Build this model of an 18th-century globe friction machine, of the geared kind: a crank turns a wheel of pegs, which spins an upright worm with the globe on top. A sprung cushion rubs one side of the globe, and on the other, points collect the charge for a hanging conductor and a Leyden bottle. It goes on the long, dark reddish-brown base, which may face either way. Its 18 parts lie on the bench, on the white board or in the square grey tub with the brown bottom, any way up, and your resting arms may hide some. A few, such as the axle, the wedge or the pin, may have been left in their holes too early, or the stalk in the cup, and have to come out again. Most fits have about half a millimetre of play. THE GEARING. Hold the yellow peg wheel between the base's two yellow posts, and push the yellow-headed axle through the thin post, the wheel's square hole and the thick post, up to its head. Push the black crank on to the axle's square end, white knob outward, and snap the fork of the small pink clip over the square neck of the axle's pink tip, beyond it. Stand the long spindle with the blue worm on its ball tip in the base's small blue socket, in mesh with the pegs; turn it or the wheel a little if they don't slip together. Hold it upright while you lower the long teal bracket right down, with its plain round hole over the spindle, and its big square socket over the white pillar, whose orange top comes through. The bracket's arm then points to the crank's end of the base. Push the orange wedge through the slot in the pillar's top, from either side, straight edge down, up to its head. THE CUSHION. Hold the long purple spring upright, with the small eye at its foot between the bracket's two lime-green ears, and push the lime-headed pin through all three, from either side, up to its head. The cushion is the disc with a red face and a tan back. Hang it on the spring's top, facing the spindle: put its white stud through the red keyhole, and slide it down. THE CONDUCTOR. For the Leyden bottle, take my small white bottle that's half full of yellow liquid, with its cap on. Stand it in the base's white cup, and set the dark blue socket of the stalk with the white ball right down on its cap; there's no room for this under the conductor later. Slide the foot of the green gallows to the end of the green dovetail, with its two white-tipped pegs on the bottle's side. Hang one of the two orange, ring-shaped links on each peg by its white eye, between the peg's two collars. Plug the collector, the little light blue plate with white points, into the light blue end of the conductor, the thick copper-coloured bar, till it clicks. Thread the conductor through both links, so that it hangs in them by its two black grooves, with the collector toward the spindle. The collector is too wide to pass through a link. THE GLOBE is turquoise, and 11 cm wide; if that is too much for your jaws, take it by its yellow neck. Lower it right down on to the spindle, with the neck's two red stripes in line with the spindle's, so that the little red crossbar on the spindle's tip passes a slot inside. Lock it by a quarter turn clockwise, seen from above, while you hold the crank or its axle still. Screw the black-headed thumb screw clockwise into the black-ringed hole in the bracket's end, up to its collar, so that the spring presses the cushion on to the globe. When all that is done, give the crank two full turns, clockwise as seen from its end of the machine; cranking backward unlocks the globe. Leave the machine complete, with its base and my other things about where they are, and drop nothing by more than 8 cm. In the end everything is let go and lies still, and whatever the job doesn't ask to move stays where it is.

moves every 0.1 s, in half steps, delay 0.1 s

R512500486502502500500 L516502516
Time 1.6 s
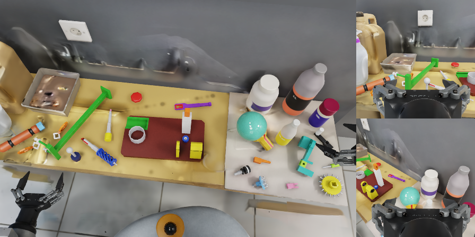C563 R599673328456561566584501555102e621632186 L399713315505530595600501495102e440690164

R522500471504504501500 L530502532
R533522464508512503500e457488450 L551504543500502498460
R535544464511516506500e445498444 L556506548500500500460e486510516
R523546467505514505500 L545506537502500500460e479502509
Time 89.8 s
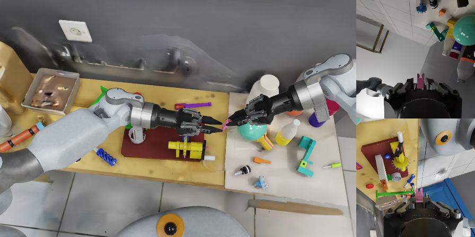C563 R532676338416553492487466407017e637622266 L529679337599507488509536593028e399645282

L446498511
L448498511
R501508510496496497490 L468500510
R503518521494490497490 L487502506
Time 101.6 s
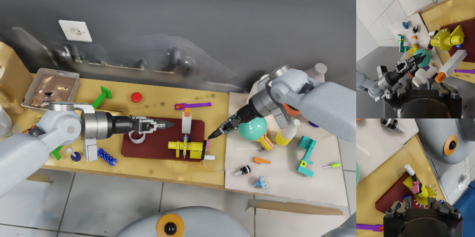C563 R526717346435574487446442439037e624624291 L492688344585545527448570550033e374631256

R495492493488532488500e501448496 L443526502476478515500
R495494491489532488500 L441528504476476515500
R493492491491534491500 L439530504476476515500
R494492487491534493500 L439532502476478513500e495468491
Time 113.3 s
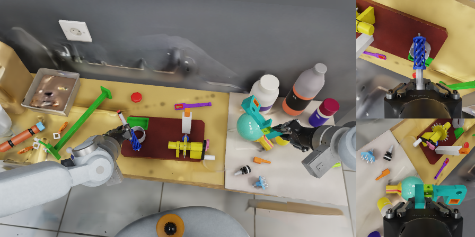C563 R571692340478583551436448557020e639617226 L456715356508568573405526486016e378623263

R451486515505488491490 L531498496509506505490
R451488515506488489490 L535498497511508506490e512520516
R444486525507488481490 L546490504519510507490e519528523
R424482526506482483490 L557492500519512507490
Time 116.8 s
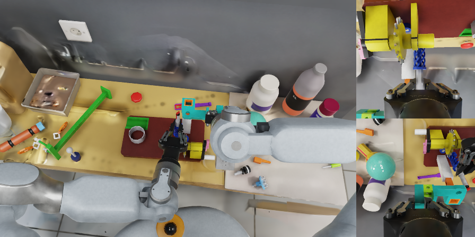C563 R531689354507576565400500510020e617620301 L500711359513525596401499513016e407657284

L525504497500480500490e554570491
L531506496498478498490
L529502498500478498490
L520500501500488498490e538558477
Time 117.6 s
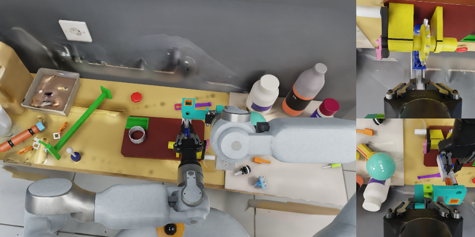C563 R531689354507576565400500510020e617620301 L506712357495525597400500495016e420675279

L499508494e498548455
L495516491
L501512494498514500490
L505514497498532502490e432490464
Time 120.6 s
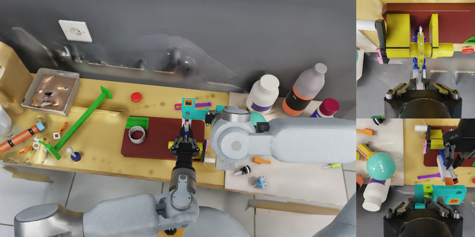C563 R531689354507576565400500510020e617620301 L506714355506525597400499506016e414684265

L497518495
L497518495
L497518495
L497518495
L497518495
L497518495
L497518495
L497518495
L497518495
L497518495
L497518495
L497518495
R500504500 L497518495
R498510500 L497518495
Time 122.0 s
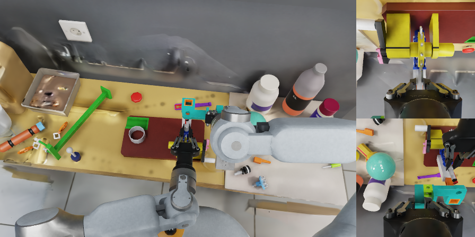C563 R531689354507576565400500510020e617620301 L506714356506525597400499506016e414686263

R498514500 L496518497494498499490
R498514500500498502490e500478500 L496518497e503514480
R500512500e498472500 L497518495e503516478
R504508501 L497518494
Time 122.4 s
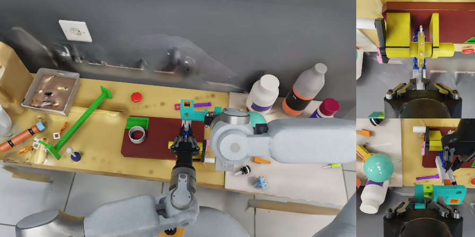C563 R530691354505576565400499509020e616619301 L506714356505525597400500505016e414687262

R500506500 L499518494
R498504500 L499518494
Re495488503 L499518494e500508488
Re497488504 L499518494e500508488
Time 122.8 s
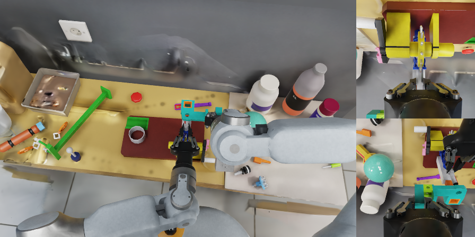C563 R531692354505576565400500509020e616617301 L506714356505525597400500505016e415688260

L497518494
L499516494
L499516494
L499516494
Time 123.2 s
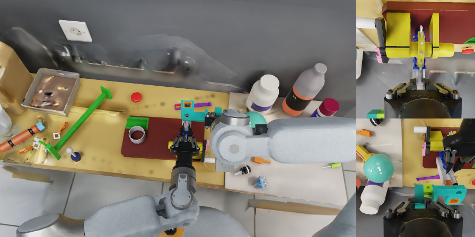C563 R531692354505576565400500509020e616616302 L506714356505525597400500505016e415689260

L499516494
L499516494
L499516494
L499516494
L499516494
L499516494
R500500502 L499516494
R497500504 L499516494
R498504502 L499516494
R498508500e491478509 L499516494
R500512500e489472509 L499516494
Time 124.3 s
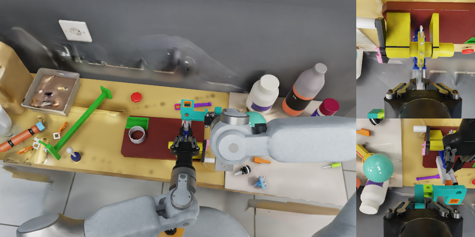C563 R530693354505576565400499509020e615615302 L506714356505525597400500505016e415689260

R504508503 L499516494
R502510500 L499516494
R500510500 L499516494
R500508500e489482507 L499516494
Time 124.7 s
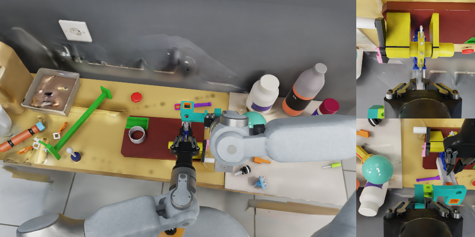C563 R530694355505576565400499509020e614612303 L506714356505525597400500505016e415689260

R500510500e489476509 L499516494
R500506502 L499516494
R502506500 L499516494
L499516494
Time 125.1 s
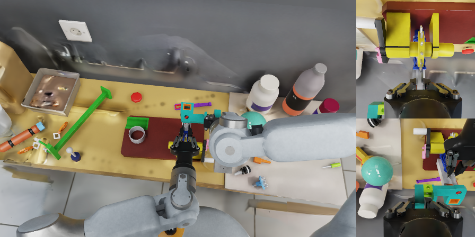C563 R530696354505576565400499509020e613609304 L506714356505525597400500505016e415689260

Re493490505 L499516494
Re493490505 L499516494
L499516494
L499516494
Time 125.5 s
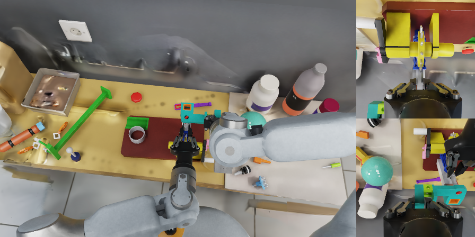C563 R530696354505576565400500509020e612608304 L506714356505525597400500505016e415689260

L499516494
L499516494
L499516494
L499516494
L499516494
L499516494
L499516494
L499516494
L498508498498500502490
L500500502500500500490
L500500502500500500514
Re491488505 L500502500500500500508
Re491488505 L500500500500500500506
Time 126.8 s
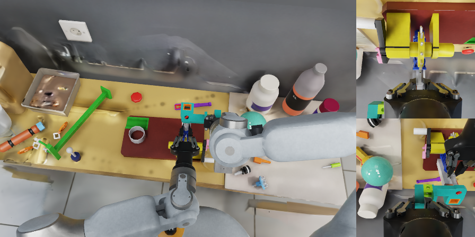C563 R530697354505576565400499509020e612608304 L506715356505526597400500505020e415689260

hold
hold
hold
L501494490
R500500498 L500492482
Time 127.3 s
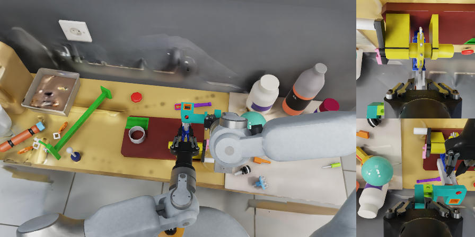C563 R530696355505576565400500509020e612606304 L506715356505526597400500505024e415689259

L500492470e498516469
Re487480506 L499490465e499520462
Re485474506 L498492469
L498492486
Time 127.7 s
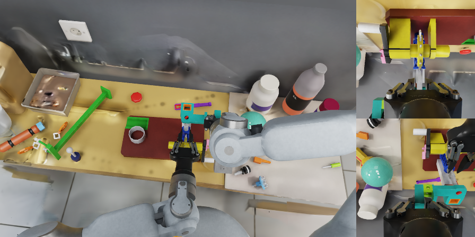C563 R530697354505576565400499509020e611605304 L506713350505526597400500505024e414691254

L500494488
L500494486e504514474
Re485476506 L500494484e504518468
Re483472506 L498496488
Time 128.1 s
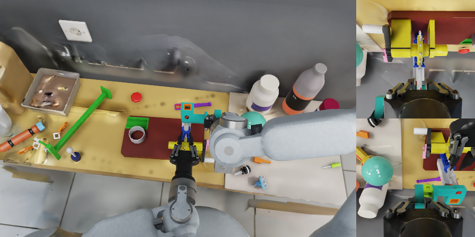C563 R530697354505576565400499509020e611603304 L505712347505525597400500505024e414693251

L497494492
L499494492
L499494490e505512477
Re485480506 L499496490e506516471
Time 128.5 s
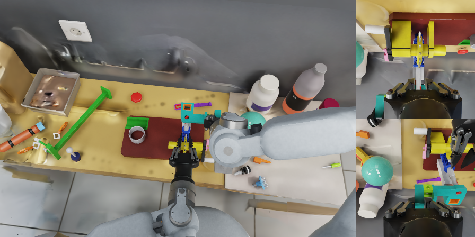C563 R531696354505576565400500509020e609600305 L505712345505525597400500505024e414694248

Re485482506 L499498494
hold
L500496502
L500496502
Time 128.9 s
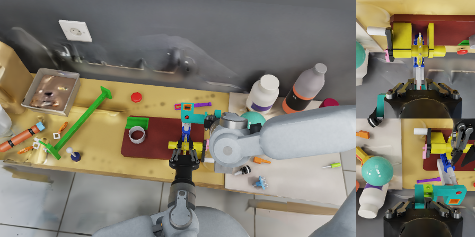C563 R531696354505576565400500509020e608598305 L505712344505526596400500505024e415696245

hold
hold
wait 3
R500506500
R500510500
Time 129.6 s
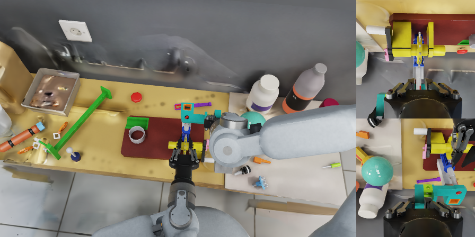C563 R530696354505576565400499509020e608598305 L505711344505526597400500505024e415696245

R500512498
R502512500
R502510502
R502508500e489494507
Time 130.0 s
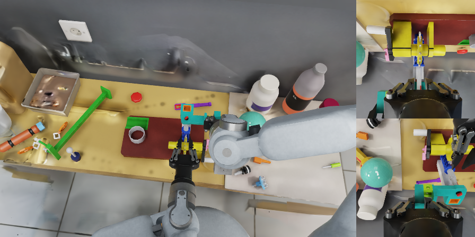C563 R530698354505576565400499509020e607598306 L505711344505526597400500505024e415696245

Re491492505
hold
hold
hold
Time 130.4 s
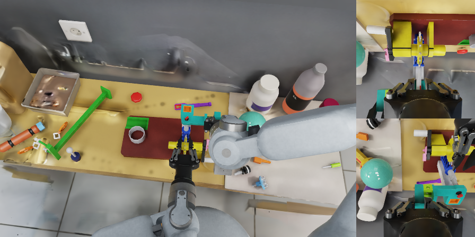C563 R531699354505576565400499509020e606597306 L505711344505526597400500505024e415696245

hold
R500500502502502498490
R500504502
R500508502
R500510502
R500512502
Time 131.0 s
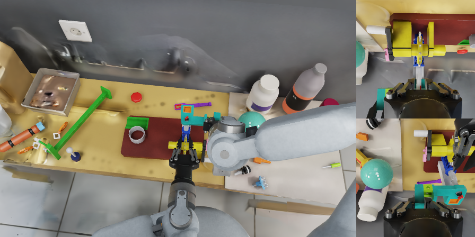C563 R530700354506575565400500509020e605598307 L505711344505526597400500505024e415696245

R500512502
R500510502
R500510502
R500506502
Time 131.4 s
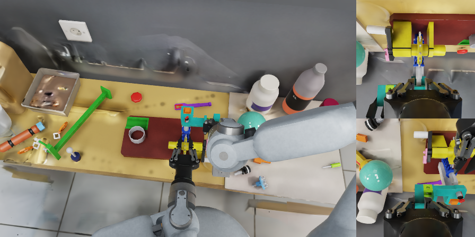C563 R530702354506575565400500510020e604598308 L505711344505526597400500505024e415696245

hold
hold
hold
hold
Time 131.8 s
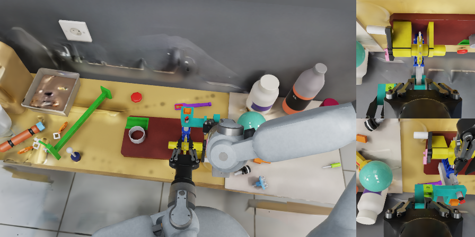C563 R530703354506575565400500510020e604599308 L505711344505526597400500505024e415696245

R500502502
R500506502
R500508502
R500508502
R500506502
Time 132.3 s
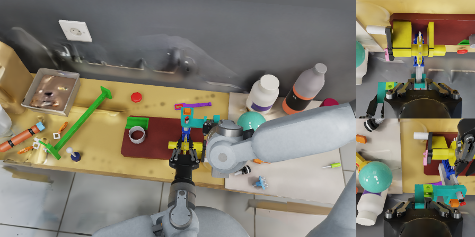C563 R530704354507575565400500510020e604599309 L505711344505526597400500505024e415696245

R500506502
R500508502
R500510502
R500508502e506514501
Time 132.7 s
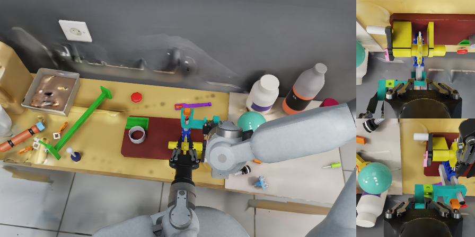C563 R530706354507575565400500510020e603600309 L505711344505526597400500505024e415696245

R500508502e506516499
R500508502
R500508502
R500508502
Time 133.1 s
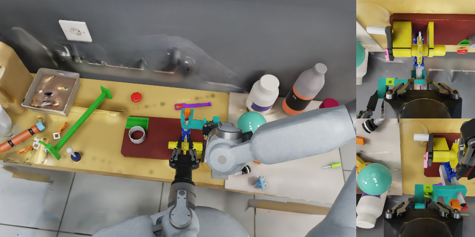C563 R531706354507575566400500510020e604602310 L505711344505526597400500505024e415696245

R500506502
R500506502
R500506502
R500506502
R500506502
R500506502
R500506502
R500506502
R500506502
R500506502
R500506502
R500506502
R500504502
R500500502
R500500502500500500514
R500500502500500500513
R500500500500500500511
R501502496
